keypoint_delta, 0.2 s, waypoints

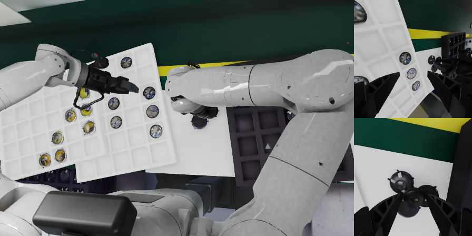R -144 835 166, 0 100 0, 99 0 12, 49. L -374 750 233, 54 84 -9, 83 -54 -12, 75. Camera 865, -26 95 17, 96 27 0

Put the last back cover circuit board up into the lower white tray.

R500499499513500502486500499 L500500500503497500496503501
